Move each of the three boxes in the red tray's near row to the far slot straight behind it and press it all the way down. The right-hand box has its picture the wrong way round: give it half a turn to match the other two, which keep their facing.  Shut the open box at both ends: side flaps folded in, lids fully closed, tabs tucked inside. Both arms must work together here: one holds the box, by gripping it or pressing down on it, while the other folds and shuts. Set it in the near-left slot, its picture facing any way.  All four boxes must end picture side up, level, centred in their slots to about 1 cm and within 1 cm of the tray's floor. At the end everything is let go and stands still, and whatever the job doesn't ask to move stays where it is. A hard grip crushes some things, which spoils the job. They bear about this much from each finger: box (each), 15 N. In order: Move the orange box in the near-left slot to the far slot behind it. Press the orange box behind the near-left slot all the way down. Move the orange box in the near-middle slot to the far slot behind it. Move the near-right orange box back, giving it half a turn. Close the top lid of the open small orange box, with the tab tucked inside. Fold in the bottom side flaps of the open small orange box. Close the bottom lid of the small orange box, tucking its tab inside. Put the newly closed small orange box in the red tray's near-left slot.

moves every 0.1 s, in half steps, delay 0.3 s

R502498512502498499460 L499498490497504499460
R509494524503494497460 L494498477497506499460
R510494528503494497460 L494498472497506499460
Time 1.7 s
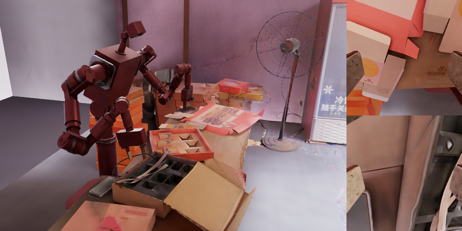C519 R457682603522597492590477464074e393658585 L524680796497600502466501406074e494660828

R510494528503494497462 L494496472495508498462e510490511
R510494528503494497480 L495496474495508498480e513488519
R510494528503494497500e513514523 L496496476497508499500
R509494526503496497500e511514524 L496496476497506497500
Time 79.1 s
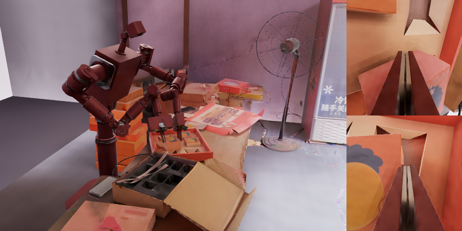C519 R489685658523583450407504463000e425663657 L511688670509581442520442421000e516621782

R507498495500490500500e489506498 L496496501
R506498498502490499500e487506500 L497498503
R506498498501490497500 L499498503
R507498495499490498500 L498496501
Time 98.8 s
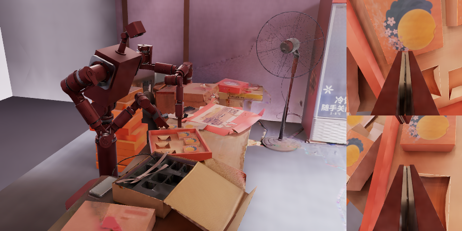C519 R492680705553577536530523407000e408672650 L511683712501598481490481402000e526604795

R488500526502496499500e504500492 L490502514506502500500
R488502526e507500491 L490502514504502501500
R490502525502498499500 L490500514504504501500
R493502517 L494500508
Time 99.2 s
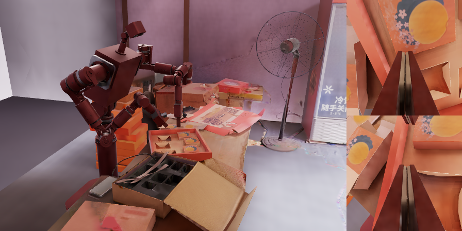C519 R490680710553576538531524408000e407672651 L509684715501599485488485402000e526605795

R493502517502498499500 L496500508504502499500
R491502522e507498495 L491502512
R488502526502496499500e509498497 L490502512504502499500
R490500525 L490502512506504500500
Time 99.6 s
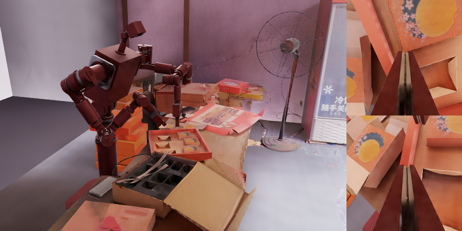C519 R488680715553575539533524409000e408672651 L508684717500599488487488402000e526604794

R490502527 L490502512506504500500
R490502527503498501500 L490502512
R489504527503496501500e506498500 L492502513504502499500
R493504515e512498492 L496502508
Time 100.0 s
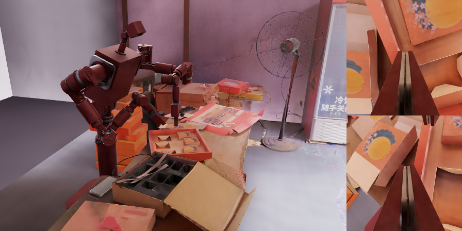C519 R486681720552575541535525410000e408672651 L505684720501600491484491402000e526604794

R495502515 L494502506504502501500
R493504522500498500500 L491504510504502501500
R490504527502496499500 L489504510504504499500
R490504527 L490504512506504498500
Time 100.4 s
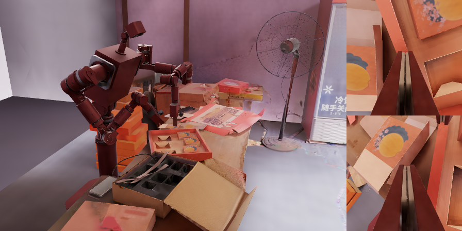C519 R484681725551575543536526411000e408672652 L504685722501600494483494402000e525604793

R490504527502498499500e507498502 L490504512506502500500
R490504527e510498499 L489504510504502501500e497512497
R494504524502496499500 L491502510504502499500e497512499
R495502517 L492502507
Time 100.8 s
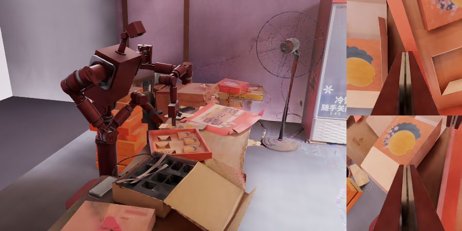C519 R482682730551574544538527412000e408671654 L502685724501600498480498402000e525604792

R495502515 L493504505502502499500
R495504517 L493504505504502501500
R497504516500498500500 L491504505
R497504514e509498497 L493504505502502499500
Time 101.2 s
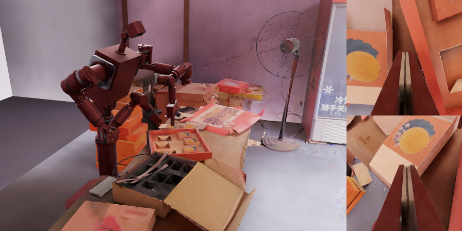C519 R481682734550573546540528413000e409671654 L500686726501600500479501402000e525605792

R497504514e511498496 L495504504
R498504513502498499500 L495502504502502499500
R498504511 L495502504
R497502510 L495502504502502499500
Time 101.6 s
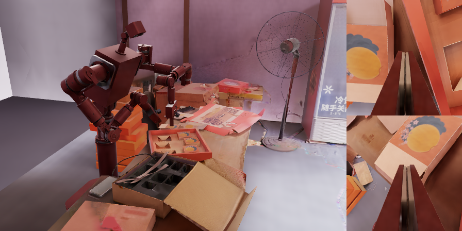C519 R480683737550573547540528413000e409671655 L498687727501600502478502402000e524605791

R499502509 L496502501
R499502509 L496502501503500501500
R498504507 L497502503
R498502507500498500500 L497502503
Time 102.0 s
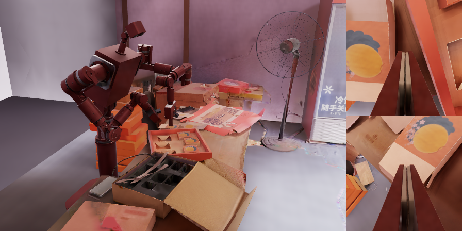C519 R479684740550573548541529414000e410671655 L497687728502600503477504403000e524605790

R498502505 L496502501502502499500
R499502504
R499502504 L498502501
R499502504
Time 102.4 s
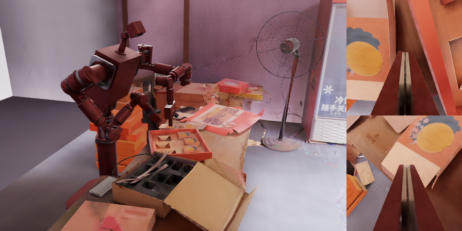C519 R479684741549573548542529414000e410671656 L497688728501600505476505403000e524606790

R499502504 L498500501
R499502504e507498495 L498500501
R498502505e507498495 L499502503
R499502504500498500500 L499502503502502499500
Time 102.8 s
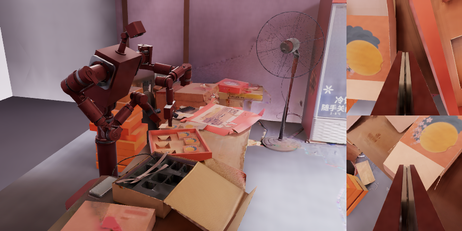C519 R479684742549573548542529414000e410670657 L496688728501600505476505403000e524606789

R499502504
R499502504 L498500501
R499502504 L498500501
R499502504 L498502501
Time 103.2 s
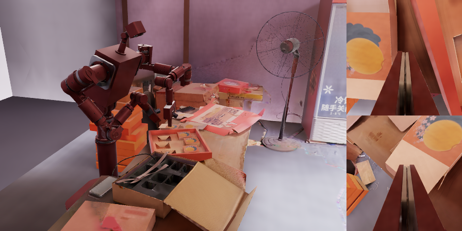C519 R478685743549573548542529414000e410670656 L495688729502600506475506403000e523606789

hold
hold
hold
hold
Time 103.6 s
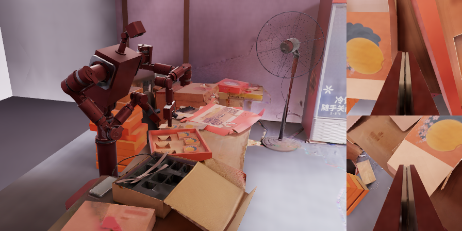C519 R478685744549573549543529414000e411670657 L495688729502600506475506403000e523606789

L501512502
L501524504
L504526505
L503526503
L503528503
L501528504
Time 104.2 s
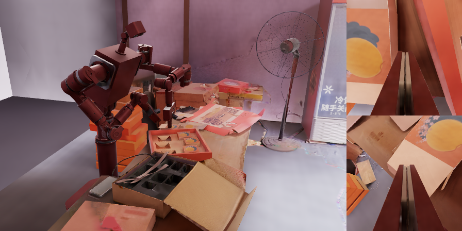C519 R478685744549573549543529414000e411670657 L495691729502600506475507403000e523608789

L501518502
L501518502
L501524502
L499524503
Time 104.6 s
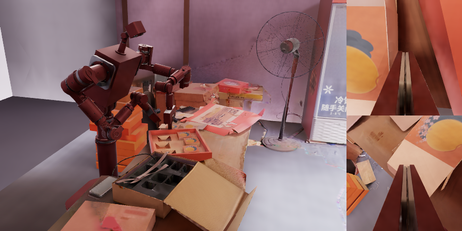C519 R478685744549573549543529414000e411670657 L496697730502600506475507403000e523611790

L500514506
L502508512
L504504516e502514516
L504502518e502512516
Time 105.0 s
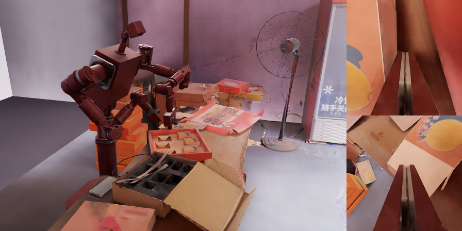C519 R478685744549573549543529414000e411670657 L496701731502600506475507403000e522613790

L504502518
L504500518
L503500514
L504500511
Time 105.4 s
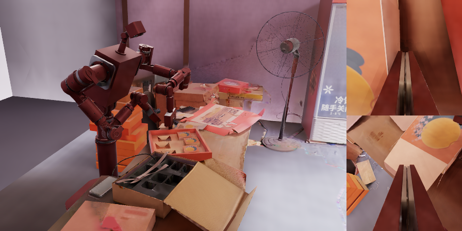C519 R478685744549573549543529414000e411670657 L497702734502600506475507403000e523615794

L502498506
L500494500
L499484496
L498476494
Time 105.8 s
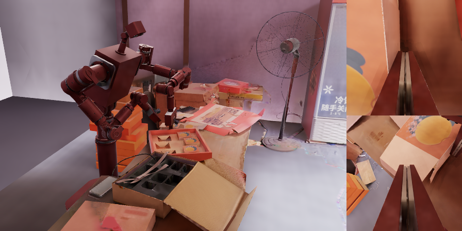C519 R478685744549573549543529414000e411670657 L497702736502600506475506403000e524615796

L501478496
L504478499500502500540
R503500501 L504474501500502500540e501500504
L505472502500500500524e502500506
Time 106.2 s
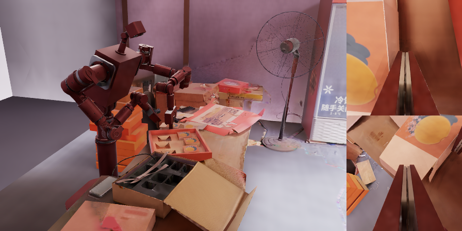C519 R478685744549573549543529414000e411670657 L497699736502600506475507403000e524613796

R502500499 L503476503
R507500502 L513486506
R511502502 L522492509498500501500
R514502503 L526494512
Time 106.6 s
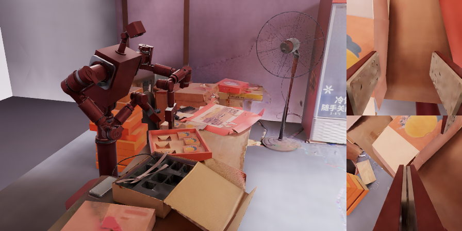C519 R478685744548573549542529414000e411670657 L498694736502600506475507403044e524612797

R514504503 L526494512498500501500
R514504503 L526494512496500501500e504508530
R509502501 L515496507e501512521
R510500503 L515500507
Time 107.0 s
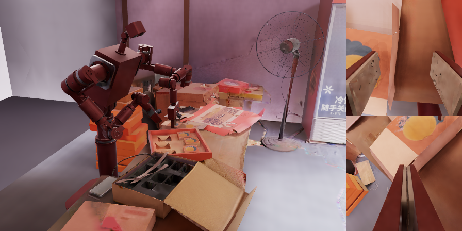C519 R480686745548573548542529414000e412670657 L502692738501600506474506404044e526611801

R517502505 L522498509497500499500
R519504506 L526498512
R518504504 L524500513498500501500
R516502503 L520500510
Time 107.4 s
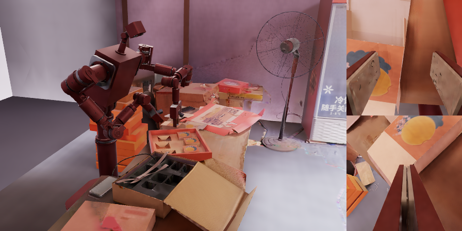C519 R483686745548573548542529414000e413669658 L506691740501600504474504403044e526612805

R510502503 L515498505498498501500
R512502504 L512498504e499512515
R517504505 L513500506e497512516
R517502505e499498509 L511502507498500501500
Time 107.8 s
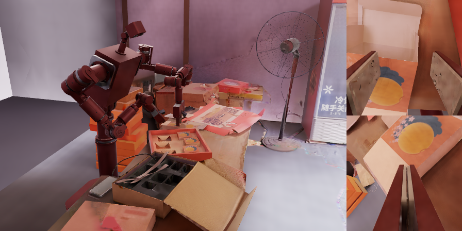C519 R486687746548573548542529414000e415668658 L511691742501600503474503403044e527612809

R514502503e497498510 L511500507
R512502504 L510500505
R512502504 L510500503
R511502502 L510500503
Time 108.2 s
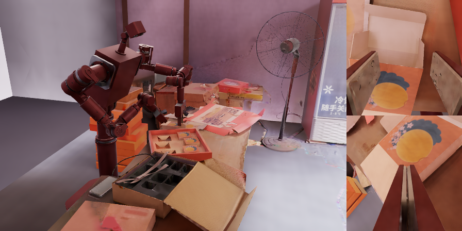C519 R489688747549573549543529414000e416667659 L513691744500600502475502403044e527613812

R509502501 L508500504498500501500
R509502501
R510502503
R508500504
